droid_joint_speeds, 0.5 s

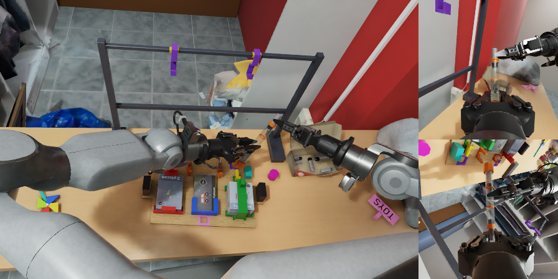R joints 24 1 -87 131 -73 -11 -3, 462 -120 239, 75 62 -25, -40 71 58, 14. L joints 153 45 -88 -101 -84 -13 19, 440 -74 163, 18 -95 -26, -95 -23 21, 21. Camera 15 232 873, 53 -20 -83, -16 -98 14

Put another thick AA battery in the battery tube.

[0.00, 0.00, 0.00, 0.00, 0.00, 0.00, 0.00, 0.73, 0.00, 0.00, 0.00, 0.00, 0.00, 0.00, 0.00, 0.91]
